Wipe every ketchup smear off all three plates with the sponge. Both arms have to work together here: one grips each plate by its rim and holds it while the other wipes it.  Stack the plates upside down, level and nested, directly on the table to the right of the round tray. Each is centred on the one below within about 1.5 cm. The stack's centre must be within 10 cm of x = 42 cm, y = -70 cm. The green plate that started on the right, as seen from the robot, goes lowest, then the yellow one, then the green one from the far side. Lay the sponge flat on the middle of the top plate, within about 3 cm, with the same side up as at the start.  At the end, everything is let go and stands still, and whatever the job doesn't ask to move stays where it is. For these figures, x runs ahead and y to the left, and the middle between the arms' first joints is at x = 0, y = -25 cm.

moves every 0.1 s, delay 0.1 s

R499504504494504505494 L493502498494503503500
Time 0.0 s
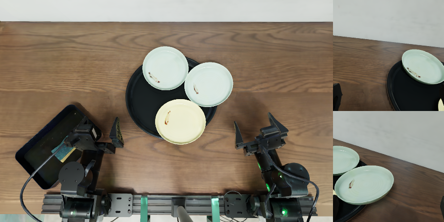C570 R557652297479507598595477522096 L447653296510509599599485492095

R498508508489507510494 L486505495487506506500
R499508512485511514490 L485500493484510509500
R504498513487516516493 L495486493488518511500
R505491515489518517491 L499483494490522513500
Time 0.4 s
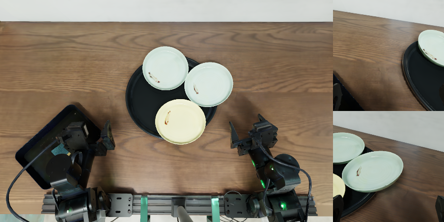C570 R554660298480522595596487523085 L438660294505531595599486499095

R505491515489519518493 L498485494490523514500
R505492516489519519490 L495484495491523515500
R503492516489518519493 L492483497492522517500
R502494516488517520491 L487483499492521518494
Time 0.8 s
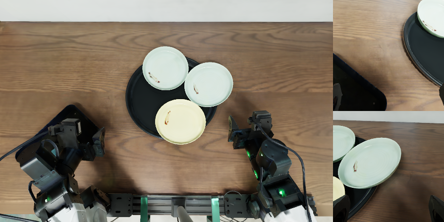C570 R554664302490538592600503509073 L434662290517553583598487488095

R499495516488517520493 L483485500492520519494
R497494516489516520490 L479487500492519519500
R496494517489516520493 L476490500491517519500
R495495517489516520491 L473493499489516520500
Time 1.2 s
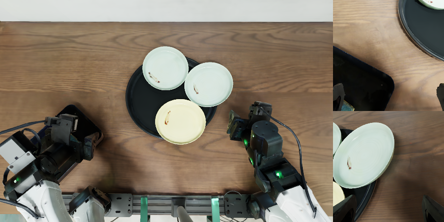C570 R554668305497555583598518491061 L430662287525569568596491473090

R495494518489516520494 L471495498488515520500
R493495518489515520490 L469497496486514519500
R493496519489515520493 L468497496486513519500
R493497519489515520490 L468498496485513518494
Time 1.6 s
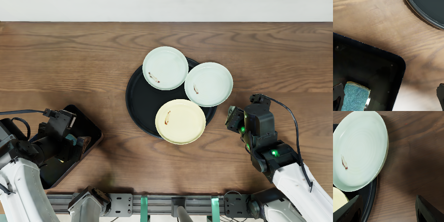C570 R553671308500570572592529473048 L424663285525583550592495461090

R492497519488515520493 L468499495484513518494
R492498519488515520491 L468499495484513517500
R491498520488514520494 L469499495483513517500
R493495516493511515500 L478498498489510513500
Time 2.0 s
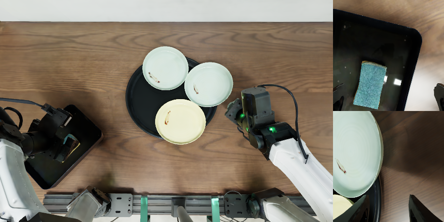C570 R552675312497581558581536454036 L415664283519594530587498451085

R492495515494510514493 L479497498490510512500
R493495514494509513493 L480496498490509511500
R494496515493509513500 L480497499490509510500
R495495512496507510500 L485496501493507508500
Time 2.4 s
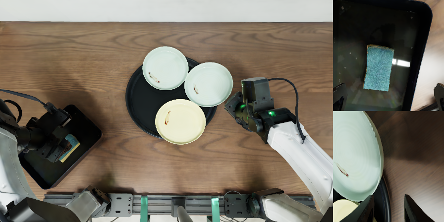C570 R550676314493587549572539442029 L410665281512598516583498445085

R495492510499505507500 L486495501494506507500
R497491509501503504500 L487495502495506507500
R498491509502502503500 L486496502494506507500
R499491508502502502500 L486496501494506507500
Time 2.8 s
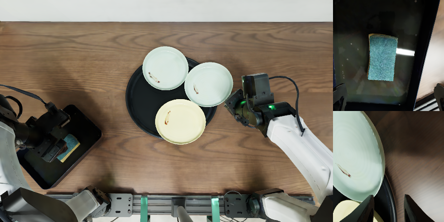C570 R549677315490588546568540438029 L407666280508599507581497441085

R499491508502502502500 L485495502494506507500
R500493506 L488495503496506506500
R500497504 L491494504498505505500
L494494504500504504500
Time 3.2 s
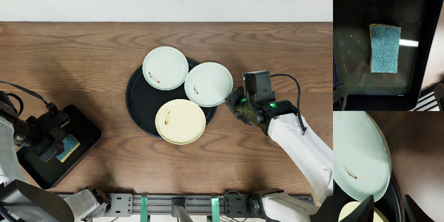C570 R549675317489587547566542438029 L404667279504600499579496438085

L495493505501503503500
L496493506501502502500
L496493506501502502500
L497495505
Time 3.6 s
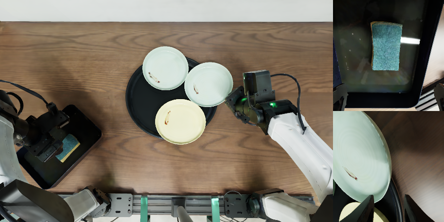C570 R549675317489587547566542437029 L404666279502600499578497437085

L498498502
hold
hold
hold
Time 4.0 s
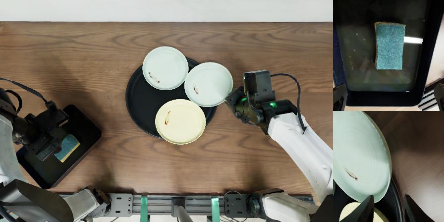C570 R549675317489587547566542437029 L403665280501600499577498436085

L501515501500501500493
L502529501500501500493
R500509505 L505543499499501499494
R499517510 L508549494497501497500
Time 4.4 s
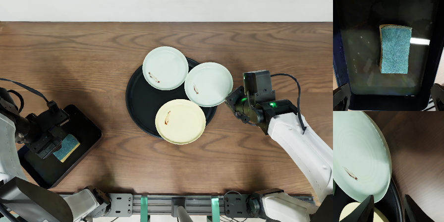C570 R549675317489587548566542437029 L402669282500600501576501436078

R499517507 L508535493497501497500
R500519504 L508531493497501498500
R500518505 L506530496
R500522503 L507532495
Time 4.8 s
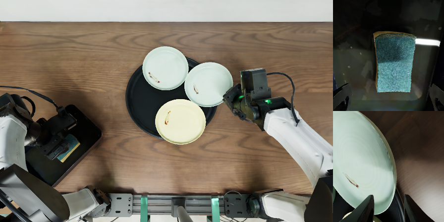C570 R549678321489587549565543438029 L403678282501600500576500435076

R501518499 L507524492497500498500
R501518498 L506520493498499498490
R500518499 L505519494499499499490
R500520498 L506520493499499498495
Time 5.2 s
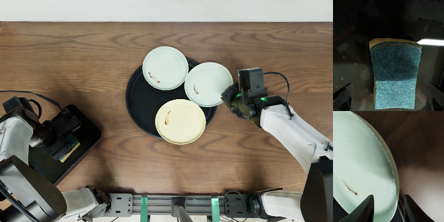C570 R548682325489586549565544438029 L403686282500600500575500434069

R500519496 L506519492
R500518496 L506517493
R500517495 L506516493
R500518495 L506516493
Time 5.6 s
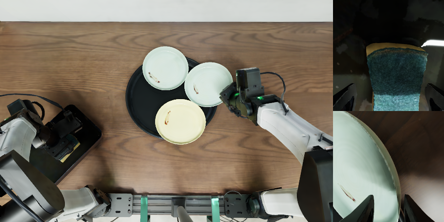C570 R548685327489586549565544438029 L403690282500600500575500434067

R500517495 L506515493
R500515493 L506512493
R500512492 L506509493
R500509492 L505508494
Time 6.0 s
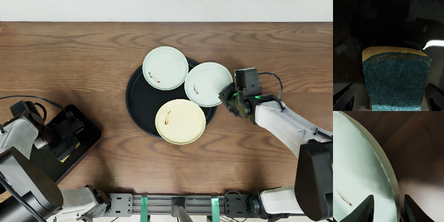C570 R548688327489586549565544438029 L403692282501600500575499434067

R500509492 L505508494
R500509491 L505508494
R500509491 L505506495
R500507493 L503503497
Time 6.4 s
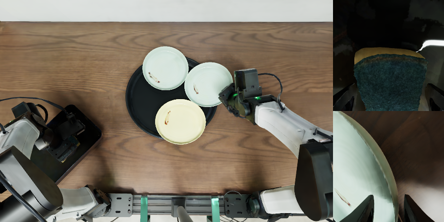C570 R548688327489587549565543438029 L404693281501600499575498434067

R500504497 L501501499
R500502499
hold
hold
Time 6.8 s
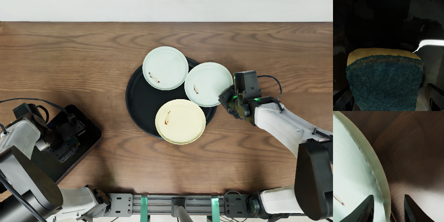C570 R548690325489587547565542437029 L405694280502600498575498434067

hold
R500500500501500500471 L501500500500500500463
R500500500501500500471 L500500500500500500463
R500500499500500500492 L500500500500500500481
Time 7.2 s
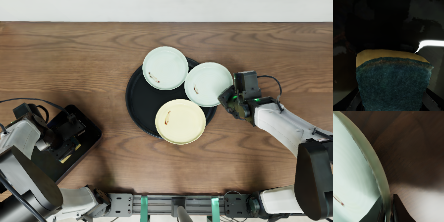C570 R548690326489587548565542437009 L405694280502600499575498434049

R500498501 L500500500500500500489
R500498501 L500500500500500500489
R500498501 L500500500500500500489
R505495502 L498485503
R510492504 L495471507
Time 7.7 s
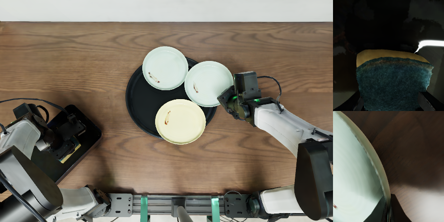C570 R548690325489587547565543437004 L405694280502600499575497434041

R510491504 L492468511
R508480510 L488456516505500504490
R506470514502500498497 L491447511504500504490
R503459517504500498497 L494441512505500504490
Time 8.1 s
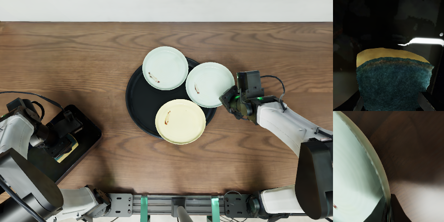C570 R549690324488589543565540435004 L405686280506600494575492434041

R502450520507500499497 L495442515507501505490
R499448517509501499497 L505453515507503504490
R497448514511502499497 L514461517507505503490
R490457508513505500497 L525471519507506502490
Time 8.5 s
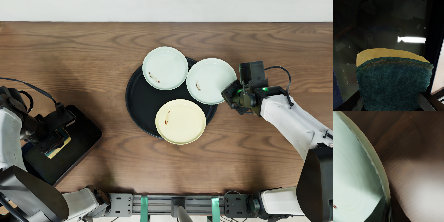C570 R550682325488590541565538435004 L406671282504600496574495433041

R483466502515508500497 L530476521508507502490
R476477495516511501497 L535480521508507501490
R476489487514515501497 L536481520508507500490
R478496484512517501497 L537482519508506500490
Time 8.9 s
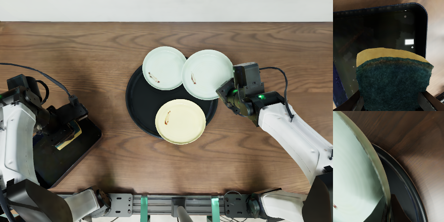C570 R542675325490584554564547439004 L416667288504600501566498425041

R479495485513519501497 L537482518508506500490
R481493486515520502497 L537482519508506499490
R481492487516521502497 L537482519508506499490
R493490493513518502497 L537482520508506499490
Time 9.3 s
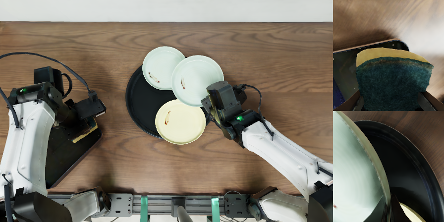C570 R532678318496578562557553437004 L429665293505600504558500419041

R503488499509514502497 L537480522509506499490
R509487504507511501497 L536480523510506499490
R506488503506507501497 L537480524510506499490
R503488503505505501497 L537481524509506499490
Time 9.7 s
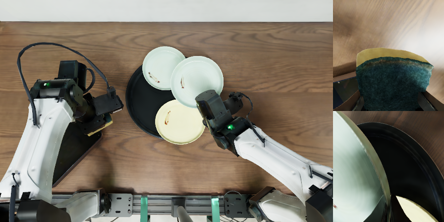C570 R530678317502575567550557435004 L440663297507600507551503414041

R502489502505503501497 L538483524508506498490
R501490502504502501497 L537485524507506498490
R501493501503501500497 L538485523507506498490
R500497500 L539484523508507498490
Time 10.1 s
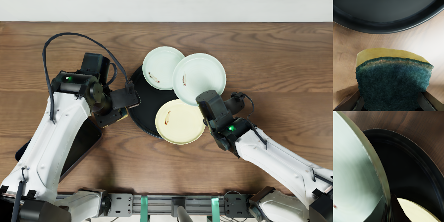C570 R531675318504572569548560435004 L454661303509599512541508409041

L539484523508507498490
L539484523508507499490
L539484523507507499490
L538484524508507499490
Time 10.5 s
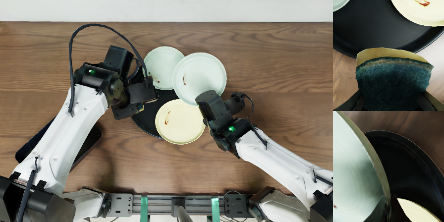C570 R531675318504571570548560436004 L467659309512598516532511406041

L537484524508507499490
L537484523508507499490
L538484523508507499490
L538484524508507499490
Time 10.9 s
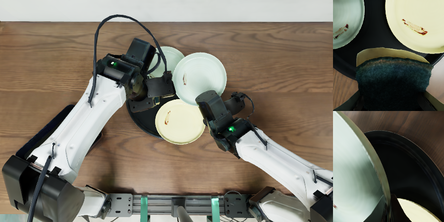C570 R531675318504571570548560436004 L478657313515597519524514404041

L538484524509507499490
L538484524509507500490
L538484523509508500490
L538486523509508500490
